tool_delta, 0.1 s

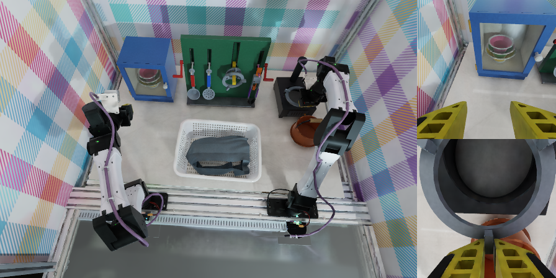R 429 807 589, -2 99 15, 100 1 6, 8. L -330 693 495, -4 42 90, 100 0 4, 43. Camera 944, 0 89 46, 100 0 0

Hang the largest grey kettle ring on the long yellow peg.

R474480414496508491492 L500500500500500500501
